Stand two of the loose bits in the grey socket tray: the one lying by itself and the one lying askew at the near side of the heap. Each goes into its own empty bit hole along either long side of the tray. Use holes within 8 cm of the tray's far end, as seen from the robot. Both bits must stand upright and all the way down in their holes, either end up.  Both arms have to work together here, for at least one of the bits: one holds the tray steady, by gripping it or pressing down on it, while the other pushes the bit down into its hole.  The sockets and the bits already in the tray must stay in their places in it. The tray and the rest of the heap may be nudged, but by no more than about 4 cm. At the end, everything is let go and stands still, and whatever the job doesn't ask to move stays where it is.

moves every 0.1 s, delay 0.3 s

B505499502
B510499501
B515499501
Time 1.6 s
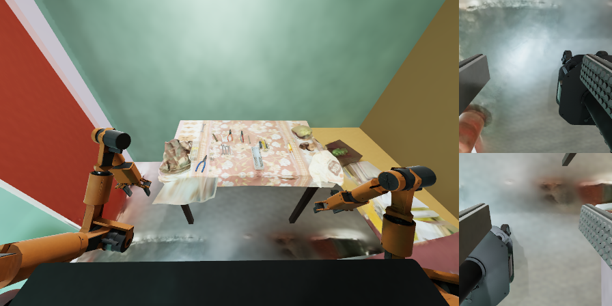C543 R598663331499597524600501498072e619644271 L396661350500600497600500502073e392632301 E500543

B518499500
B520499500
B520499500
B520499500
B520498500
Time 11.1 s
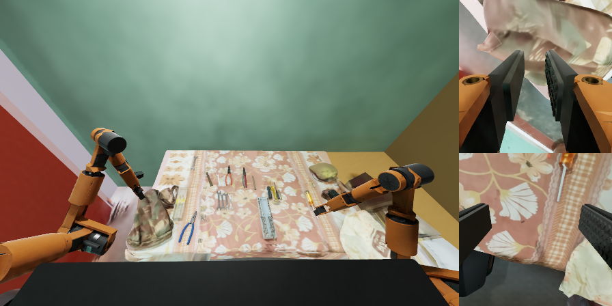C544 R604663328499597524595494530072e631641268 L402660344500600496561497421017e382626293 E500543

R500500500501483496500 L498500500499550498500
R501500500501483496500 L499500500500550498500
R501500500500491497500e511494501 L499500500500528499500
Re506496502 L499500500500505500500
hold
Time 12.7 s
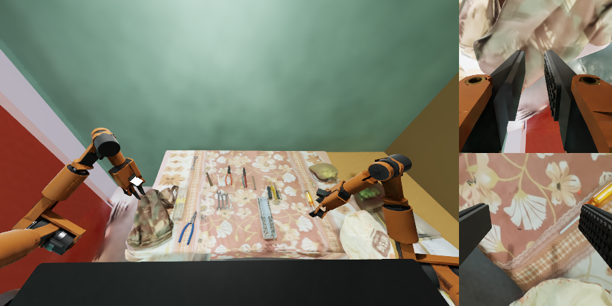C544 R594667334483598514558499582072e636637273 L402660344499600496463496407017e365616293 E500543

R462506519500477514500e489496517
R463505519501479515500e489496517
R466504518502481515500e489496515
R469502517503483514500e489496515
R472501516504486512500e490496513
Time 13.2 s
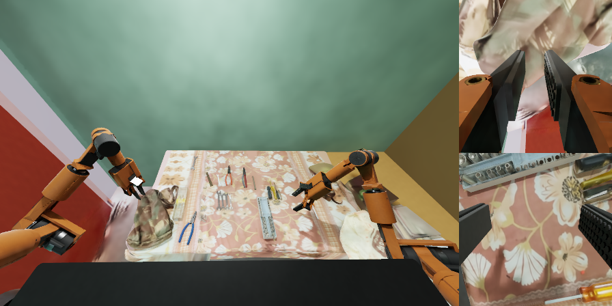C544 R574671343457590499515508598072e631635281 L402660344499600496463496407017e365616293 E500543

R476501515504489511500e492496511
R481500512504491509500e494497509
R487500509503494506500e495498506
R492500506502497504500e497499504
R497500502e499500501
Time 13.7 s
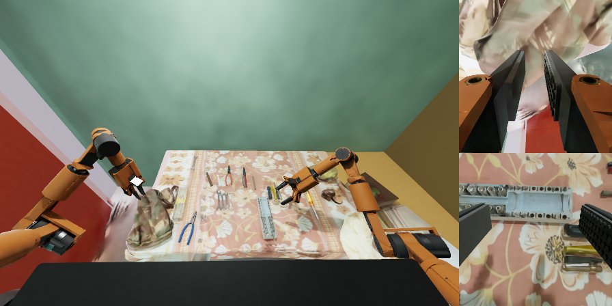C544 R561672351439579492489502599072e626633287 L402660344499600496463496407017e365616293 E500543

hold
hold
hold
hold
L502501501500501500500e501500501
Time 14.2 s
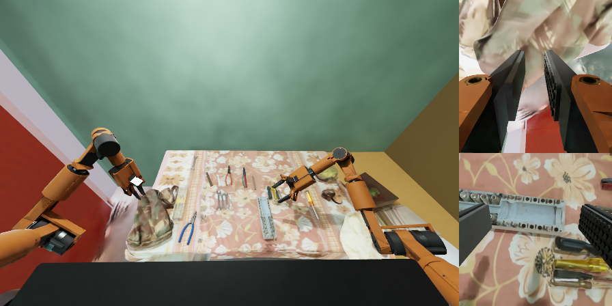C544 R559672353437577491486500599072e625633288 L402660344499600496463496407017e366617294 E500543

L508504504500505499500e505501503
L517508507499509498500e511503506
L525512511499513498500e518504509
L532515514500518497500e522504511
L539517515500521497500e526504512
L544518516500523497500e531503514
L548519517500526497500e534502515
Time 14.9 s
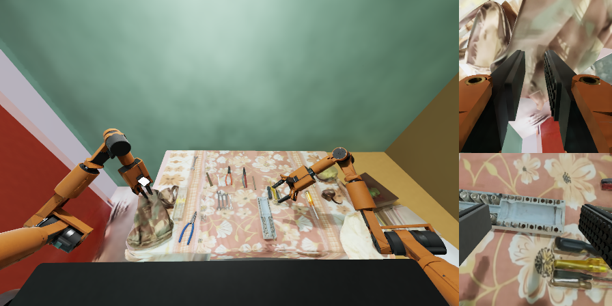C544 R559672353437577491486500599072e625633288 L414666349502600495441497419017e374618298 E500543

L550519517501528497500e536501515
L551518517502529498500e538500514
L551516516503529499500e539498513
L551514514503529499500e538497512
L549513513503529500500e537495511
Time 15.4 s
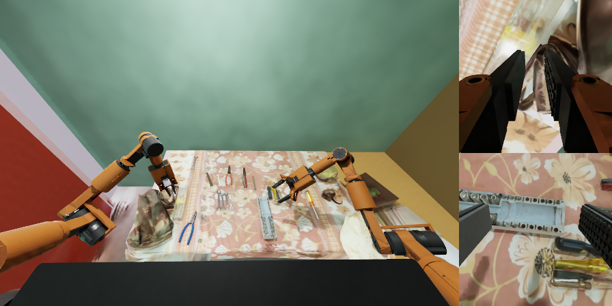C544 R559672353437577491486500599072e625633288 L439676358504600495408501460017e391618305 E500543

L545511512503527500500e535494509
L540508510503524501500e531494507
L534505508504521501500e527494506
L528504507503517501500e521495504
L520503505502512501500e517496503
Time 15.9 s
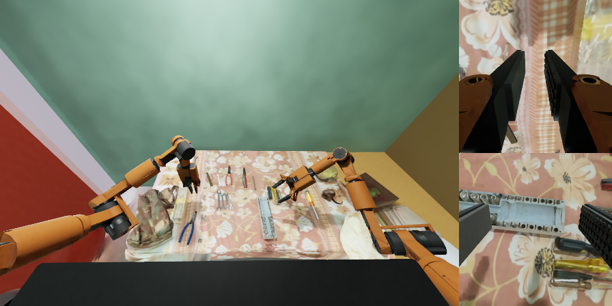C544 R559672353437577491486500599072e625633288 L461682364502600499400502506017e407617310 E500543

L512501503501507500500e510498501
L504500501e503499501
hold
hold
hold
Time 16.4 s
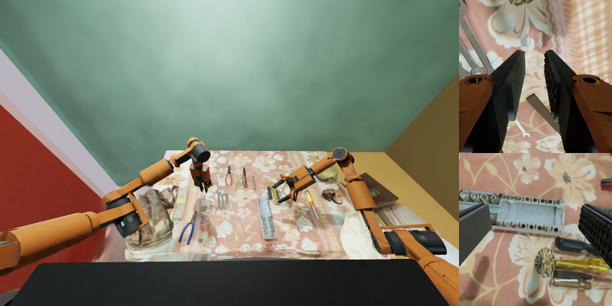C544 R559672353437577491486500599072e625633288 L470683367501600502403500525017e415615311 E500543

hold
L499512500e500505497
L495533500500499500500e500513491
L493538499e499515489
L496520499e500508494
L500505499
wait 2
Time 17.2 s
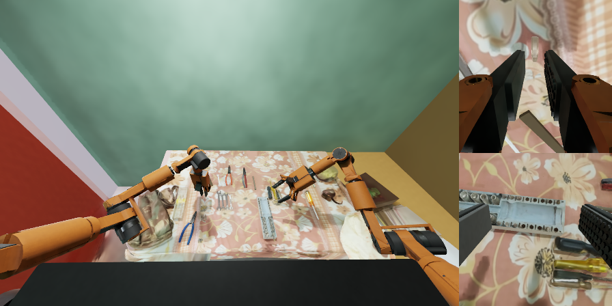C544 R559672353437577491486500599072e625633288 L468694367501600502403500524017e415618308 E500543

hold
R499500501500500500460 L500501500
R499501500500500500460 L501502501
R499501500500500500468 L501502501501500501500
R499501501500500500487
L501502500
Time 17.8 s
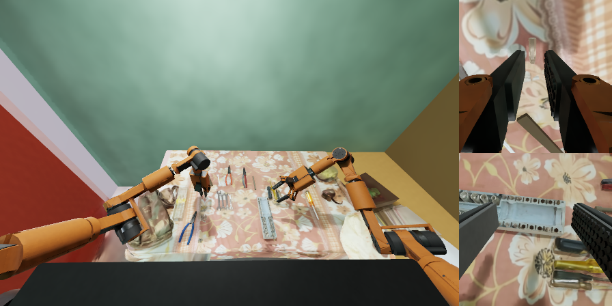C544 R559672353437577491486500599043e625633288 L468694367501600502403500524017e415619308 E500543

R499501500 L501502501
R498501500 L501502501
R498502500 L501502501
R499502500 L501503500
R499501500 L500503500
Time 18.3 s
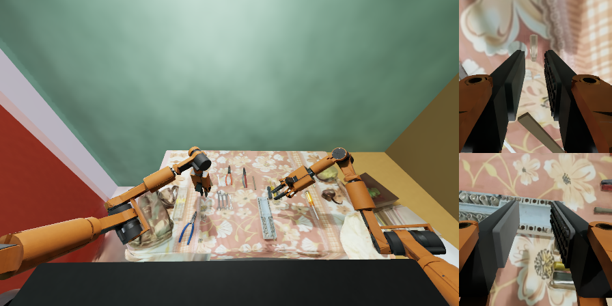C544 R558672353437577491486500599028e625633288 L468695367500600503403499524017e416619308 E500543

R498501500 L500503500
R498502501 L500503500
R498501500
R499501500 L500501500
R499502500 L500502500
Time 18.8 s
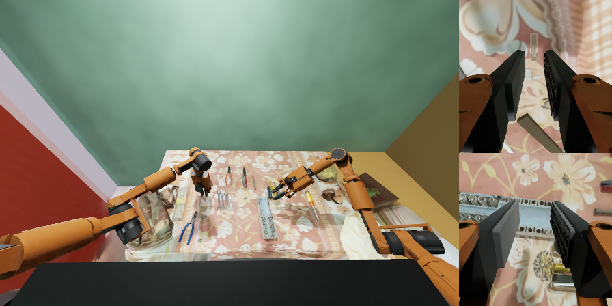C544 R557673353437577491486500599028e624633288 L469696368500600503403499524017e416619308 E500543

R499501500
R498501500 L500502499
R498502500 L500503500
R499502500 L500502500
R499501500 L500502500
R498501500 L500503500
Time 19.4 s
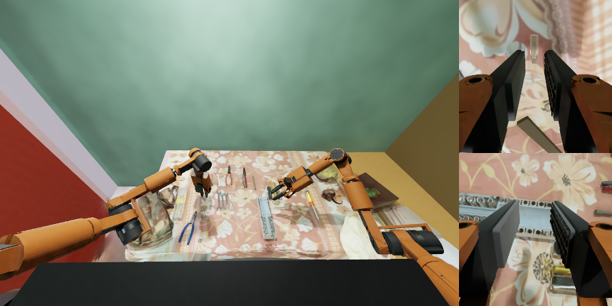C544 R557673353437577492486499599028e624633288 L469697367500600503403499524017e416619308 E500543

R498501501
R499502501 L500502500
R499502500 L500502500
hold
R498501500 L500502500
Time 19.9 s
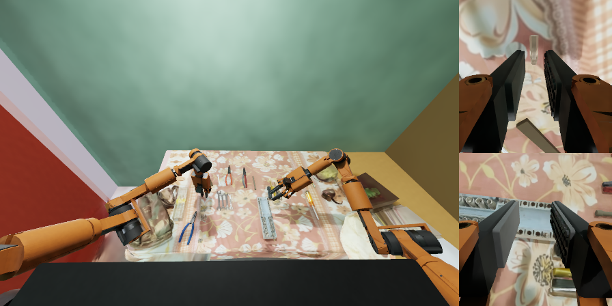C544 R556674353437577491486500599028e623633288 L469698367500600503403499524017e416619308 E500543

R498502500 L500503500
R500500500 L500500500
R500500500
hold
hold
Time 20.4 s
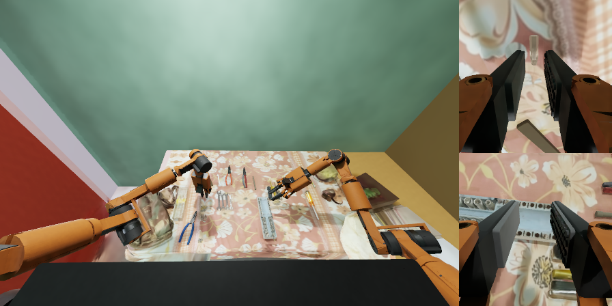C544 R555674353437577491486500599028e623634288 L469698367500600503403499524017e417619307 E500543

R499501500
R498501500
R499501500
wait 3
L500501500500500500495
L500501500500500500495
L500500500500500500494
L500500500500500500495
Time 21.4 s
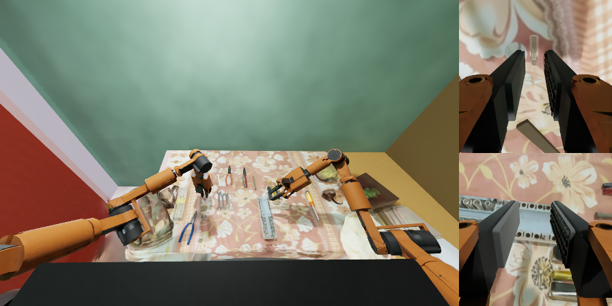C544 R555674353437577491486499599028e623634288 L469698368500600503403499524016e417619307 E500543

L500500500500500500495
L500500500500500500495
L500501500500500500495
L500501500500500500495
L500500500500500500495
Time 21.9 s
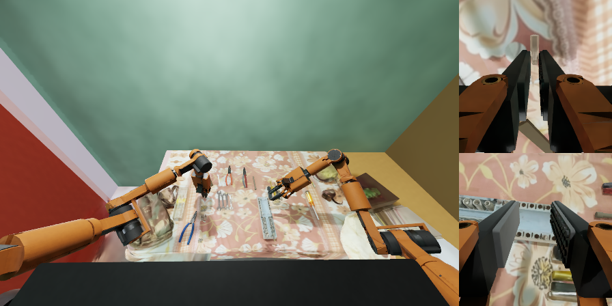C544 R555674353437577491486499599028e623634288 L469698368500600504403499525006e416619307 E500543

L500500500500500500507
L500487500
L500474500
L511468499
L521467497
L525466496
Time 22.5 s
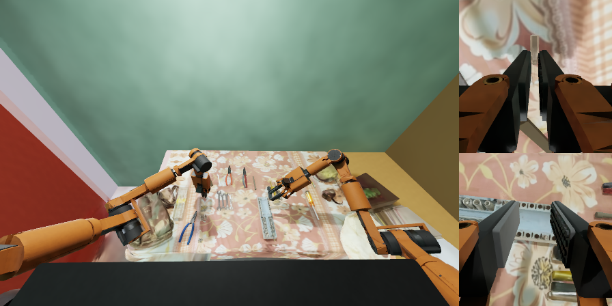C544 R555674353437577491486500599028e623634288 L469693367500600503403499524006e417618308 E500543

L525467495
L525467495
L525466496
L515480498500477499500
L504494500500453499500
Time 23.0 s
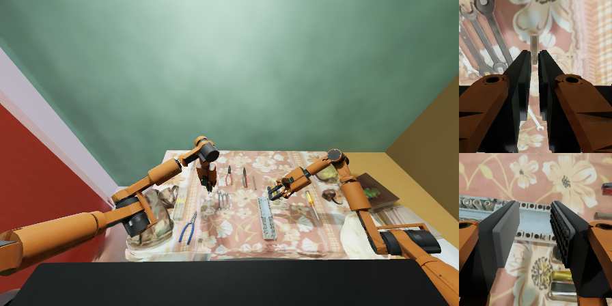C544 R555674353437577491486500599028e623634288 L480676365500600503403499524006e424613311 E500543

L500501499500448499500
L501500499500449498500e506505495
L501500499500472499500e498500501
L499500500500495500500
hold
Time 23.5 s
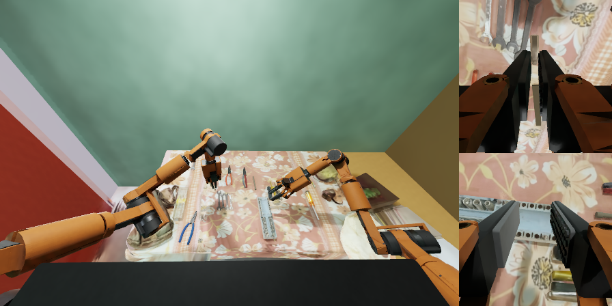C544 R555674353437577491486500599028e623634288 L484671364500600503414501450006e432613310 E500543

hold
hold
L503501501500499499500e500501500
L510506500500496496500e499503498
L519511499501493493500e497506496
L527515498501490490500e496509495
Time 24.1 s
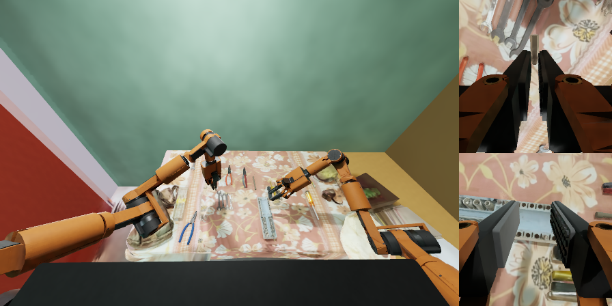C544 R555674353437577491486500599028e623634288 L484671364501600503416502445006e431613310 E500543

L535517497500486487500e496511493
L541518495498484485500e496512492
L545517493497482483500e495513491
L548515491495480482500e493515489
L549513488493480480500e493516488
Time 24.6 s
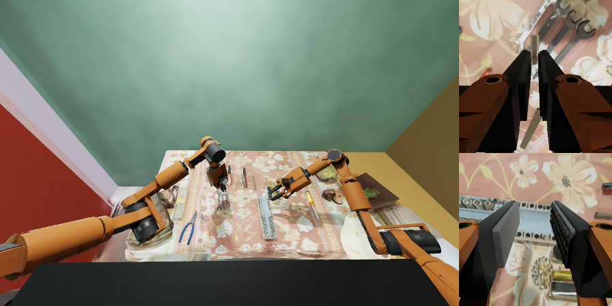C544 R555674353437577491486500599028e623634288 L501678363521598506433518428006e429618307 E500543

L549509487491479479500e493516487
L546506487489479480500e493515487
L544502487488480481500e494514488
L539499487488481482500e494514488
L533497487488483483500e493513488
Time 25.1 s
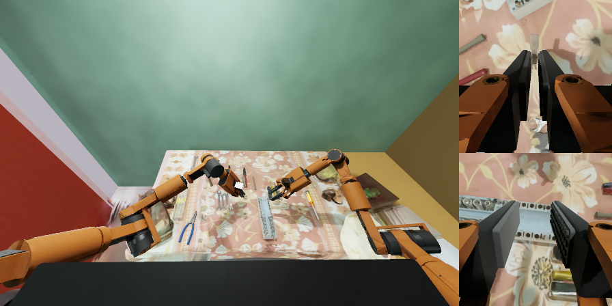C544 R555674353437577491486500599028e623634288 L527683358552585507476523406006e426625301 E500543

L527496489488486486500e494511490
L521495492490489488500e496508492
L515496494493492491500e496507493
L507499496496495495500e498504496
L503499499498498498500e499502498
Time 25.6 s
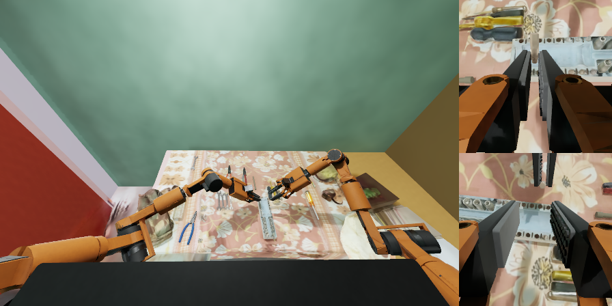C544 R555674353437577491486500599028e623634288 L544681353573567510511503401006e424631296 E500543

hold
hold
hold
hold
R499501500500500500489
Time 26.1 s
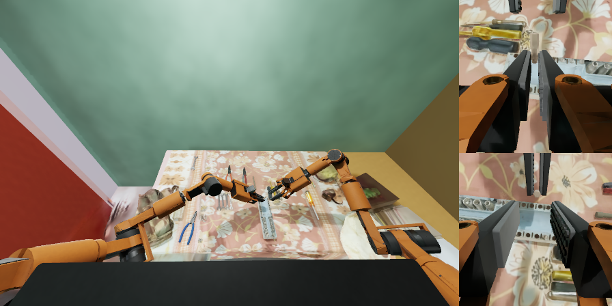C544 R555674353437577491486500599028e623634288 L546680352575565510514499401006e423632294 E500543

R498501500500500500489
R498501500500500500492
R498502500
R498502500
R498501500
R498501500
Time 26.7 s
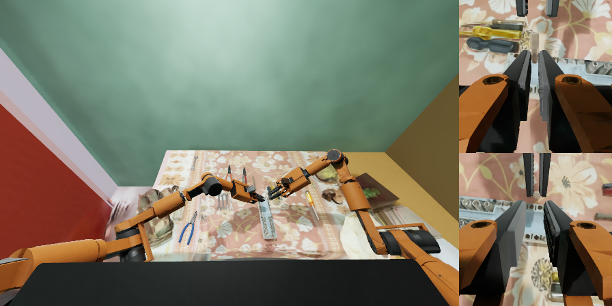C544 R554675353437577491486499599016e622634288 L546680352575565510514499401006e423632294 E500543

R498502500
R498502500
R498502500
R498502500
R498501499
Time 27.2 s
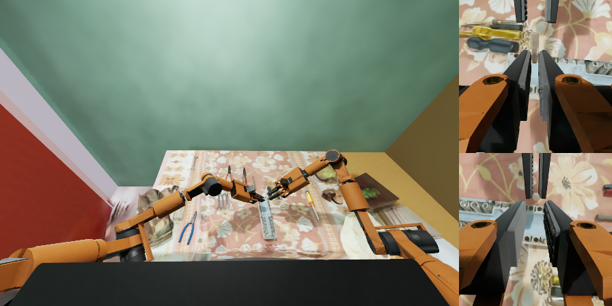C544 R553676353437577491486499599016e622634288 L546680352575565510514499401006e423632294 E500543

R498501500
R498501500
R498501500
R498502500
R498502500
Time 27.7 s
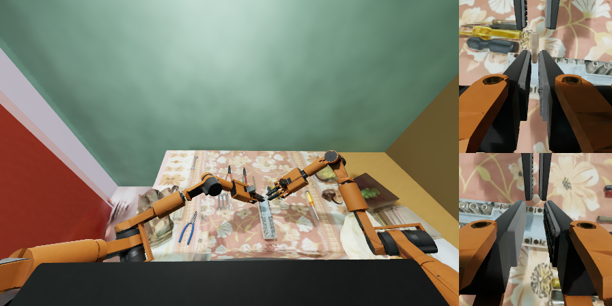C544 R552676353437577491486499599016e621634288 L546680352575565510514499401006e423632294 E500543

R498502500
R498501500
R498501500
R498502500
R498502500
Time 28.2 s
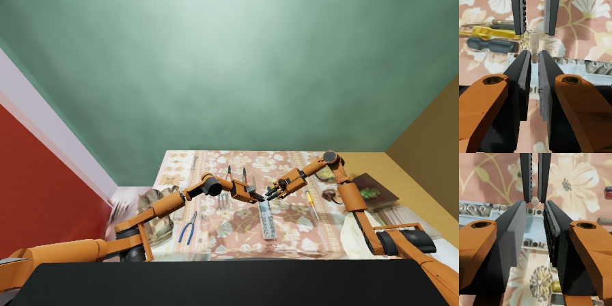C544 R551677353437577491486499599016e621635288 L546680352575565510514499401006e423632294 E500543

R498501500
R498501499
hold
hold
hold
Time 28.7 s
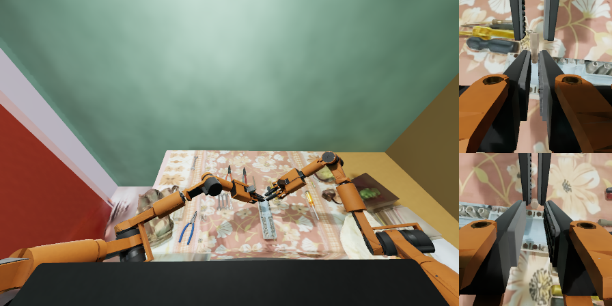C544 R550677353437577491486500599016e620635288 L546680352575565510514499401006e423632294 E500543

hold
R500500500500500500495
R500500500500500500495
R500500500500500500495
R500500500500500500495
R500501500500500500495
R500501500500500500495
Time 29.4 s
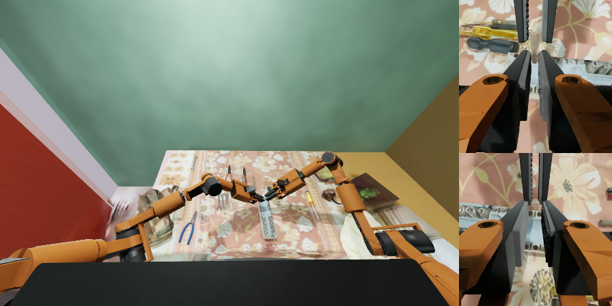C544 R550678353437577491486500599011e620635288 L546680352575565510514499401006e423632294 E500543

R500500500500500500495
R500500500500500500495
R500500500500500500495
R500500500500500500505
hold
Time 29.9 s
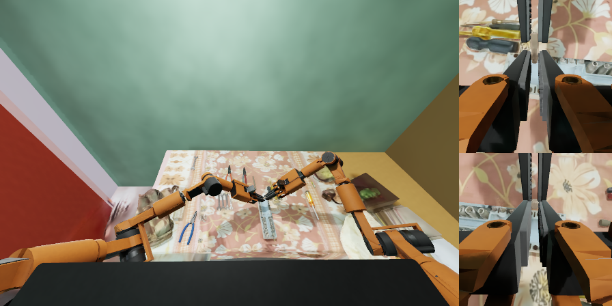C544 R550678353437577491486500599006e620635288 L546680352575565510514499401006e423632294 E500543

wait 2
L499501500500500500514
L500500500500500500511
L500500500500500500507
hold
R504495500 Le505504494
R507491501 Le506504494
R507491501
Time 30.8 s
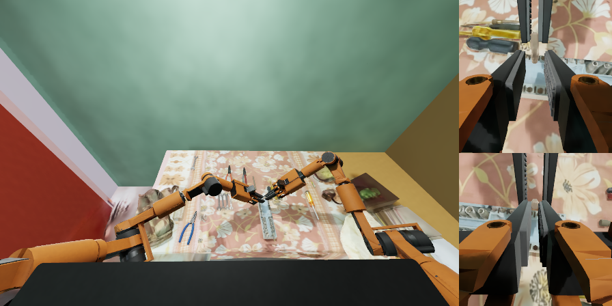C544 R550678353437577491486500599006e620635288 L545680352575565510514500401016e423632294 E500543

R507491501
R504495501
R501502501500508497500 L500503500
R501507501500515494500 L500506500
R501509501500516493500 L500507499
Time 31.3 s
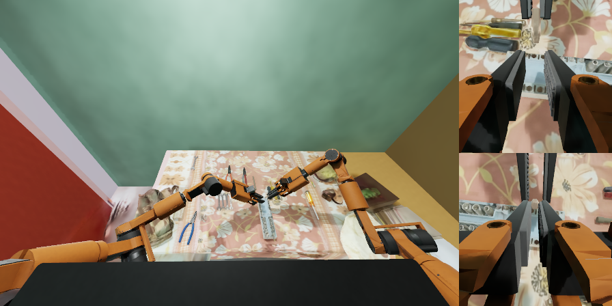C544 R553674353437577491486500599006e621635288 L545681352575565510514499401016e424633293 E500543

R501508501500515493500 L500507500
R500505500501509496500 L500504500
R500504500500510496500 L500503500
R501505500498515494500 L500504500
R501505500498516493500 L500505500
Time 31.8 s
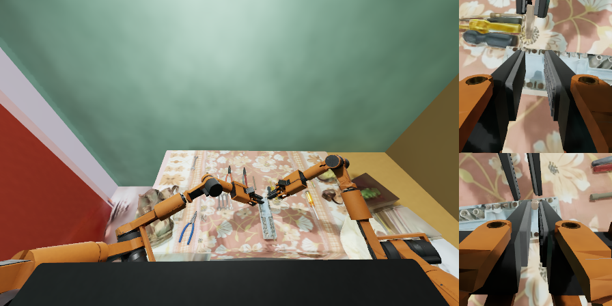C544 R553677354445583506511500599006e621638282 L545683352575565510514499401016e424634292 E500543

R501505501498517493500 L500505499
R500505500498516493500 L500504499
R500505500498515494500 L500504500
R500503500499509497500 L500503500
R500503500498510496500 L500502500
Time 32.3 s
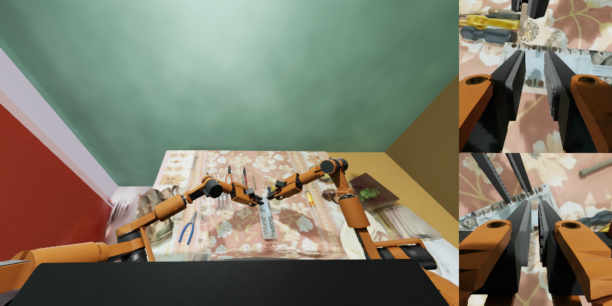C544 R554679354459589518541500591006e618641279 L545685352575565510514499401016e424634292 E500543

R500503500497515495500 L500503500
R499501500498509497500
R500501500497509496500
R501502501496515495500 L500501500
R499502501496516495500 L500502500
